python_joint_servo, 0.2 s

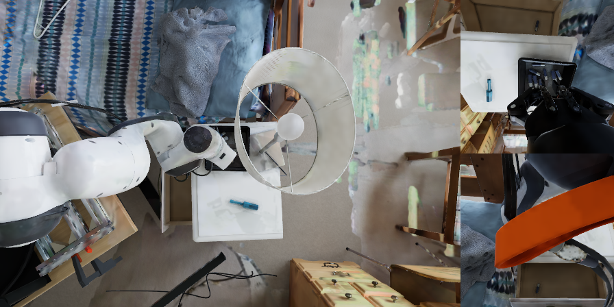R joints -37 39 12 -122 -23 167 23, 543 -210 172, 13 -1 -99, 48 88 5, 25. Camera 501 -345 1230, 6 9 -99, 84 -54 0
arm.servo_j([-0.646, 0.677, 0.206, -2.137, -0.401, 2.922, 0.403])
arm.gripper.move(0.025)

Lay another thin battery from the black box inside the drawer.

arm.servo_j([-0.580, 0.725, 0.148, -2.121, -0.419, 2.942, 0.447])
arm.gripper.move(0.024)
